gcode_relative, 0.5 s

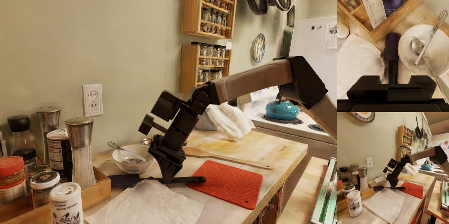R 404 380 21, 34 34 -88, 69 -72 -1, 24. Camera 59 759 336, 66 -71 -23, -73 -68 3

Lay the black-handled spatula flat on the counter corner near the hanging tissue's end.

G91 G1 X-32.4 Y-27.7 Z17.2 A-1.7 B2.0 C-0.1 S0.0
